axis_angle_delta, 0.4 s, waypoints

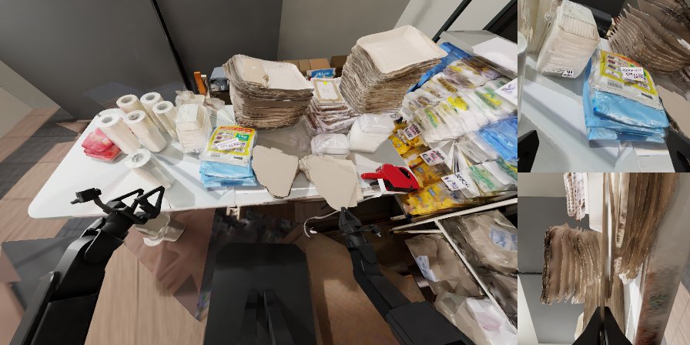R 394 -333 54, 99 13 -1, -1 0 -100, 2. L 385 354 243, 94 -21 -27, -9 -91 40, 99. Base. Camera 218 24 652, 51 0 -86, 1 -100 1

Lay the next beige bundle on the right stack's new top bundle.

right position: 0.0 -0.1 -0.2; rotation: -0.69 -0.16 0.70 0.6; gripper: 0.0
left position: -0.1 0.0 -0.1; rotation: 0.15 0.98 0.15 0.2; gripper: 10.0
base: 0.0 0.0 0.0
